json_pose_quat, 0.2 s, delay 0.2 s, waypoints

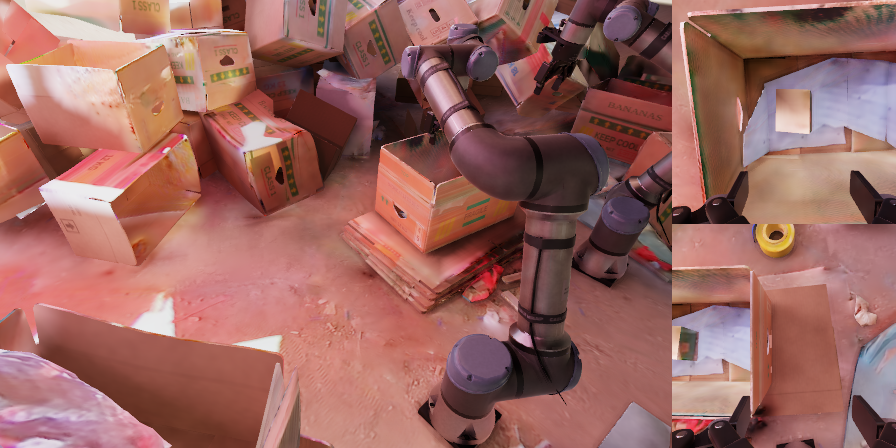R 370 -447 469, 17 0 -99, -19 -98 -4, 88. L 472 -74 378, 0 0 -100, -23 -97 0, 87. Camera -163 911 940, 59 -52 -62, -65 -76 0
{"right": {"position": [0.370, -0.447, 0.469], "rotation": [0.010, -0.992, 0.096, -0.083], "gripper": 0.088}, "left": {"position": [0.472, -0.074, 0.378], "rotation": [0.000, -0.993, 0.117, 0.000], "gripper": 0.087}}

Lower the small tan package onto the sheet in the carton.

{"done": true}
